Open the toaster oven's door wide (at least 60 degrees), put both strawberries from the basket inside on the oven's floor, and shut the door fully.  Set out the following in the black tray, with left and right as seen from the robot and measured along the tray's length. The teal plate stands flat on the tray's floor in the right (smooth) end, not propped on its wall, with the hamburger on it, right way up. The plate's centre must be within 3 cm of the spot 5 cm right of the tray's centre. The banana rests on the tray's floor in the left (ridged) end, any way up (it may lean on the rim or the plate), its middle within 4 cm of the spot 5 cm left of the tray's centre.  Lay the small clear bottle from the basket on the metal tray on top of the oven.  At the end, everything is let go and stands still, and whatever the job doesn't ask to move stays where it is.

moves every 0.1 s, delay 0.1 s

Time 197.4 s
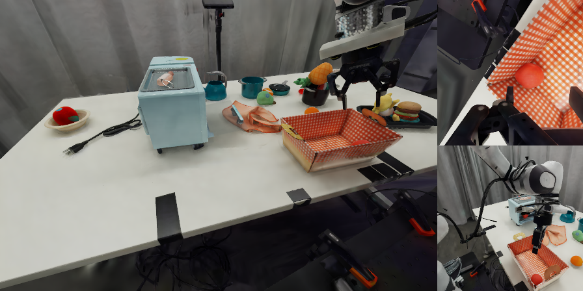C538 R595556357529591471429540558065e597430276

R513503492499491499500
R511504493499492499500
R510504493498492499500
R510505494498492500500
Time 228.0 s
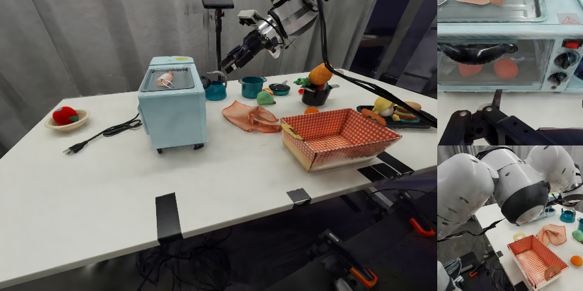C538 R501548428418556484481501598088e602479332

R499500505
R499500505
R499500505
R499501504
R499502503
R498502502
R499503502
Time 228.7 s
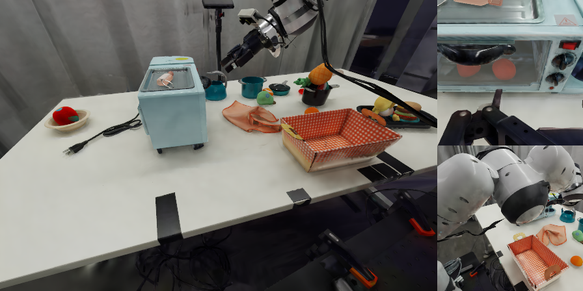C538 R501547429418556485482500598088e602479332

R499503502
R500503502
R501502501
hold
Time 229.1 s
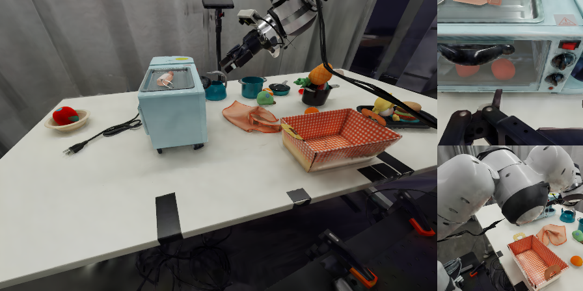C538 R501548429418556485482500598088e602480332

hold
hold
hold
hold
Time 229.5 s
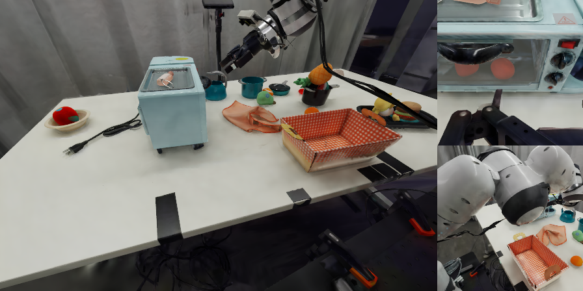C538 R501548429418556485482500598088e602480332

hold
hold
hold
hold
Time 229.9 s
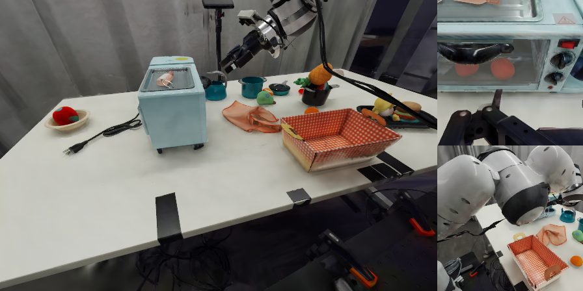C538 R501548429418556485482500598088e602480332

hold
hold
hold
hold
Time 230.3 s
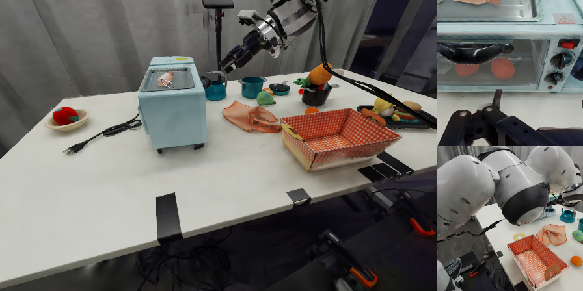C538 R501548429418556485482500598088e602480332

done
